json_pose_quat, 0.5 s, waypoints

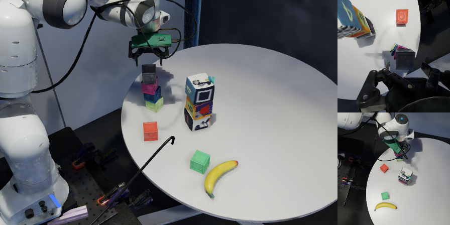R 536 198 224, -1 0 -100, -84 54 1, 88. Camera -54 -715 1064, 42 56 -71, 80 -60 0
{"arm": {"position": [0.536, 0.198, 0.224], "rotation": [0.002, 0.481, -0.877, -0.002], "gripper": 0.088}}

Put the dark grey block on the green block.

{"arm": {"position": [0.530, 0.196, 0.190], "rotation": [0.002, 0.484, -0.875, -0.002]}}
